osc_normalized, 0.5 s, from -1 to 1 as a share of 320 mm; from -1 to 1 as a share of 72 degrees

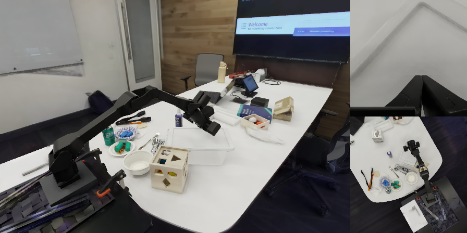R 646 -140 155, 66 -14 -74, -20 -98 0, 0. Camera -58 -579 638, 64 63 -45, 69 -72 -2

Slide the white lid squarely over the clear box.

[0.000, 0.000, -0.022, 0.000, -0.002, -0.001, 1.00]
